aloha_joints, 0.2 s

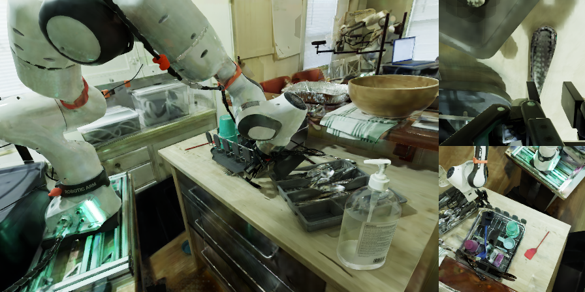R joints -60 44 43 -115 -7 130 -128, 521 -86 41, -15 45 -88, -93 -37 -3, 23. Camera 203 -671 490, 30 85 -43, 92 -38 -10
[-1.038, 0.768, 0.744, -2.001, -0.129, 2.276, -2.234, 0.27]

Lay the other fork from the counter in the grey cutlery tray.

[-1.016, 0.781, 0.731, -1.993, -0.132, 2.290, -2.211, 0.31]
